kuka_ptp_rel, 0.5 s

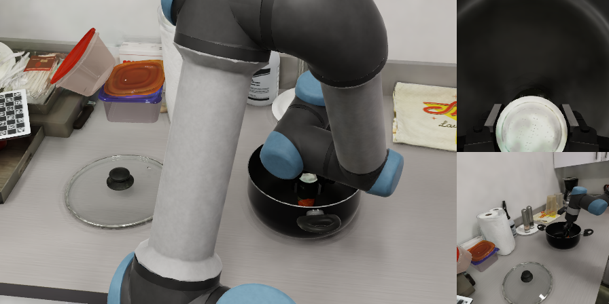R joints -203 -66 127 -164 -85 -22, 537 -57 79, 25 0 -97, 0 -100 0, 38. Camera -498 -22 940, 79 10 -60, 12 -99 0

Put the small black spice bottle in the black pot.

PTP_REL {A1 0.02, A2 -0.06, A3 -0.06, A4 0.37, A5 0.00, A6 0.03}
GRIP(64.4)
